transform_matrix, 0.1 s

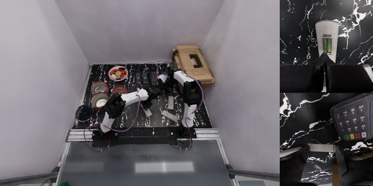R 394 -242 34, 9 18 -98, 89 -46 -1, 61. L 202 -17 52, 18 14 -97, 42 -91 -5, 0. Camera -179 32 952, 50 0 -86, -1 -100 0
right matrix: 0.450 0.889 0.087 0.394 0.870 -0.458 0.182 -0.242 0.201 -0.006 -0.980 0.034; gripper: 0.061
left matrix: 0.891 0.418 0.176 0.202 0.398 -0.907 0.139 -0.017 0.218 -0.053 -0.975 0.052; gripper: 0.000

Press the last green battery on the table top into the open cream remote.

right matrix: 0.445 0.890 0.093 0.396 0.872 -0.455 0.182 -0.241 0.204 0.000 -0.979 0.052; gripper: 0.056
left matrix: 0.948 0.280 0.152 0.213 0.267 -0.958 0.104 0.013 0.175 -0.058 -0.983 0.092
